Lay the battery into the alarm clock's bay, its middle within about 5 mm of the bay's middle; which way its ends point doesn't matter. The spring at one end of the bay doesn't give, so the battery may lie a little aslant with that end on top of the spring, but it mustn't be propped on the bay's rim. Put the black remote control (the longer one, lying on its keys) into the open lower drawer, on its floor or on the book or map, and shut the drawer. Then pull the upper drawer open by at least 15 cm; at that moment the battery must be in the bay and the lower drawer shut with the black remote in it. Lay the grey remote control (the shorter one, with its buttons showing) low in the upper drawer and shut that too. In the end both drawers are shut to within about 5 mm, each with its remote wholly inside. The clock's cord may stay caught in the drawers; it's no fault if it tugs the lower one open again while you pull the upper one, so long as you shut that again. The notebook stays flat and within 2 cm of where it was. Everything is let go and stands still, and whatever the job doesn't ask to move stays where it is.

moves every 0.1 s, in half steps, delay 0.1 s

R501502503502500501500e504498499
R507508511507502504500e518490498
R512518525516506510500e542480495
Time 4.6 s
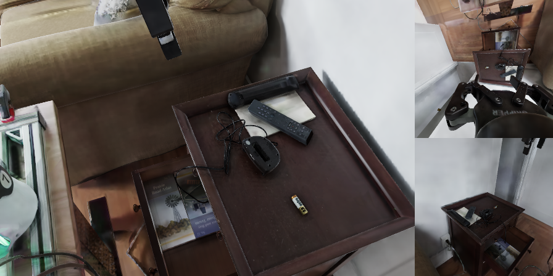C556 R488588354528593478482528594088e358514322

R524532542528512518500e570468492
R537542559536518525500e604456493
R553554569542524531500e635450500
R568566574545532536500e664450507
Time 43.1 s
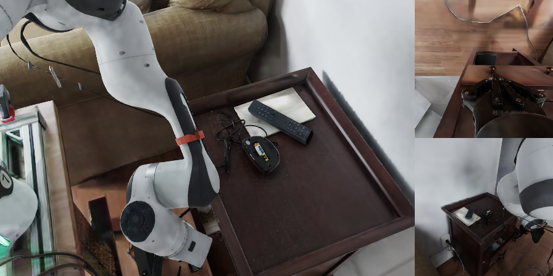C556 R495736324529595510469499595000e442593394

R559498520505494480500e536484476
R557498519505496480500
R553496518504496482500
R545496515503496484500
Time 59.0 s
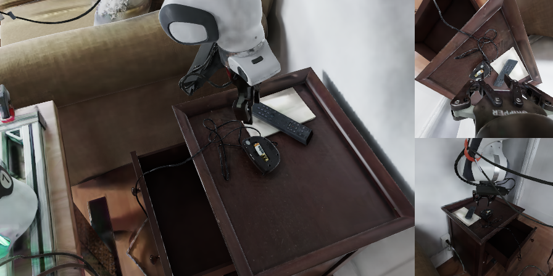C556 R527667386519598496535497594061e413545395

R531538572493522502500
R524538567493520502500
R519536563493518502500
R513534561493516502500
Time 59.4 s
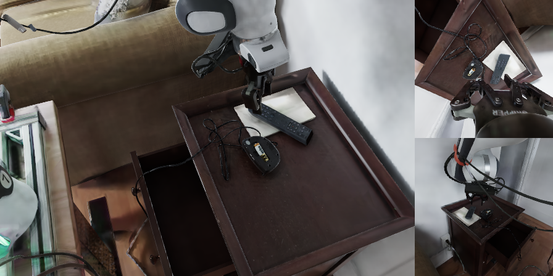C556 R534668393518598493545498589061e416552398

R507534555495514502500
R502532551495512502500
R499532546495510502500
R497532546495508502500
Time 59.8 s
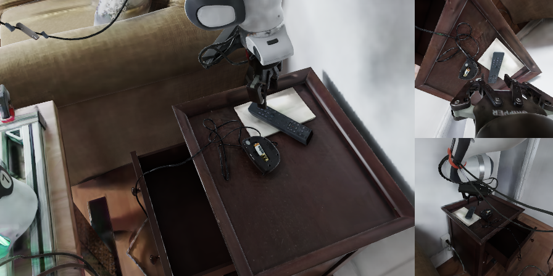C556 R538668397518598491551498586061e418555399

R495530545495508502500
R495530547495508502500
R490530543495506502500
R485530537495504502500
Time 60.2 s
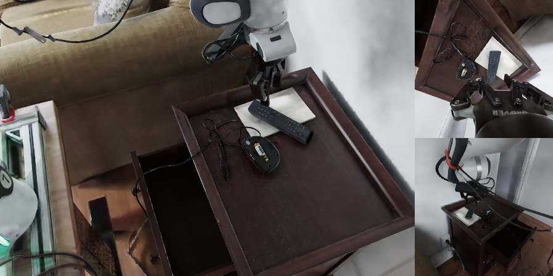C556 R540668399518598491554498584061e419557400

R482532534495504502500
R481532531494502504500
R479530531494502504500
R479530531496502505500
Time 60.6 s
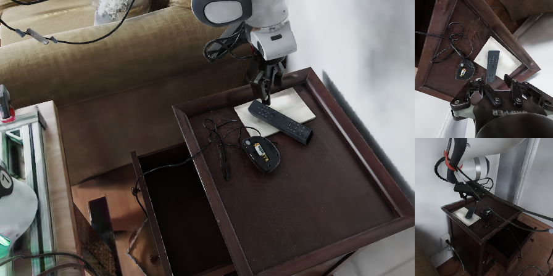C556 R540669399518598490555498584061e419559400

R482526528
R487520521
R490512511
R494504504
